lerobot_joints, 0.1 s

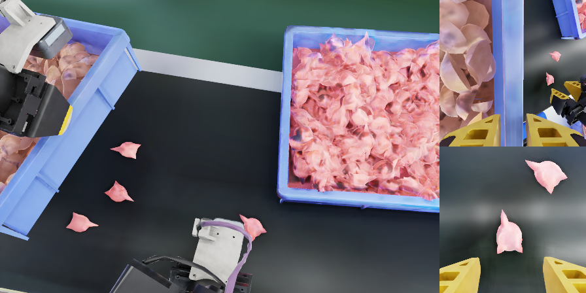R joints 71 93 51 -38 29 69, 172 18 41, 50 -3 -87, -2 -100 2, 44. L joints 15 90 93 -89 29 29, 287 226 233, 18 -45 -87, -28 -87 40, 14. Camera 57 -9 800, 37 7 -93, 18 -98 0
{"right_j1.pos": 70.5, "right_j2.pos": 93.2, "right_j3.pos": 50.8, "right_j4.pos": -38.3, "right_j5.pos": 28.5, "right_j6.pos": 68.6, "right_grip.pos": 48, "left_j1.pos": 15.3, "left_j2.pos": 90.3, "left_j3.pos": 93.1, "left_j4.pos": -89.4, "left_j5.pos": 29.0, "left_j6.pos": 28.5, "left_grip.pos": 15}

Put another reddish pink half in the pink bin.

{"right_j1.pos": 70.5, "right_j2.pos": 92.8, "right_j3.pos": 51.1, "right_j4.pos": -38.3, "right_j5.pos": 30.0, "right_j6.pos": 69.5, "right_grip.pos": 48, "left_j1.pos": 15.3, "left_j2.pos": 90.4, "left_j3.pos": 93.2, "left_j4.pos": -89.7, "left_j5.pos": 30.4, "left_j6.pos": 28.4, "left_grip.pos": 0}
